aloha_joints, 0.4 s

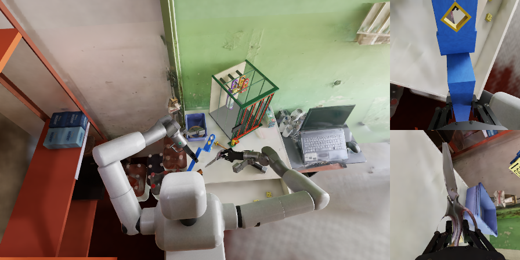R joints -70 99 40 -101 -1 -43 4, 391 -201 86, 31 85 -42, 52 21 83, 16. L joints -132 16 130 -91 -135 60 -28, 328 -33 180, -27 -44 -86, -74 -48 48, 30. Camera -133 -25 1241, 52 -1 -85, -5 -100 -1
[-2.307, 0.279, 2.262, -1.583, -2.359, 1.039, -0.481, 0.41, -1.215, 1.730, 0.693, -1.764, -0.011, -0.747, 0.073, 0.22]

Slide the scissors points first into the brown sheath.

[-2.337, 0.242, 2.304, -1.564, -2.350, 1.036, -0.535, 0.00, -1.227, 1.737, 0.695, -1.751, -0.025, -0.764, 0.048, 0.00]
